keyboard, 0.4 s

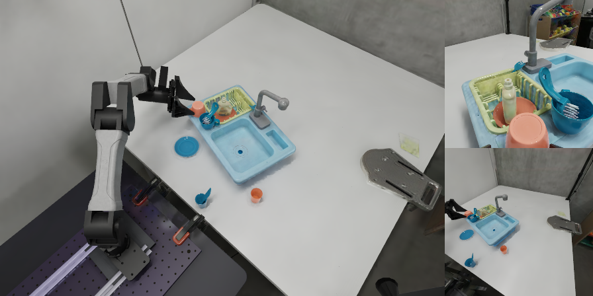R -119 770 684, 98 19 3, 2 3 -100, 69. Camera 897, 0 84 54, 100 0 0

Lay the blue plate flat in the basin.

> a35 r7 s32 i3 j6 x1
